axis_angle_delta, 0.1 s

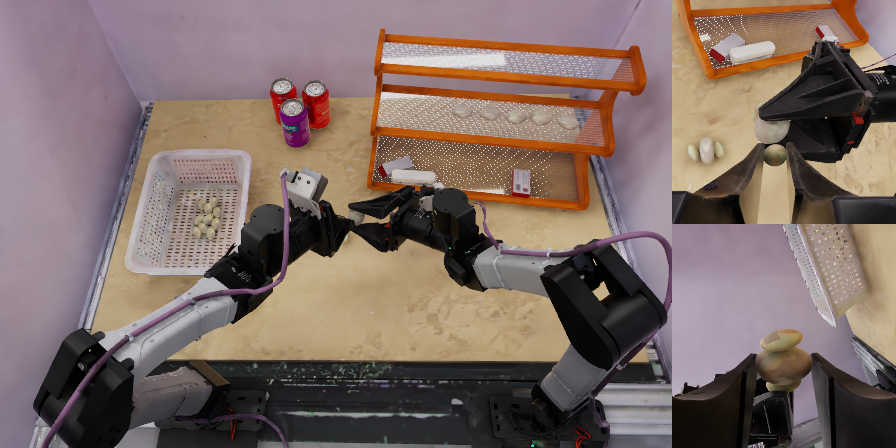R 322 38 176, 50 83 -23, -41 0 -91, 42. L 299 61 200, 74 -63 -24, -57 -77 30, 18. Camera -158 29 963, 51 5 -86, 3 -100 -4

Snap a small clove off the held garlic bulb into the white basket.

right position: 3.0 -2.6 -2.1; rotation: -0.60 -0.18 -0.78 9.0; gripper: 0.0
left position: -1.7 7.0 -0.1; rotation: 0.64 0.55 0.54 10.8; gripper: 0.0
